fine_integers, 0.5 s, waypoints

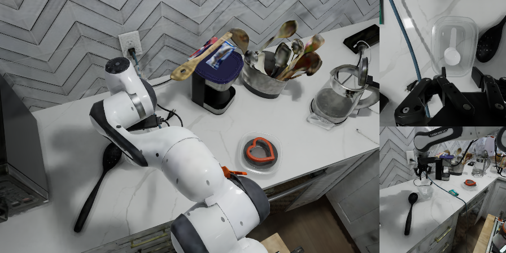R 660 58 152, -1 1 -100, 30 96 0, 52. Camera 68 146 1138, 44 -23 -87, -46 -89 0
65985,5779,15151,-4685,-30976,-71,5201

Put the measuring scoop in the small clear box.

65786,5765,15240,-4682,-30971,-62,5179
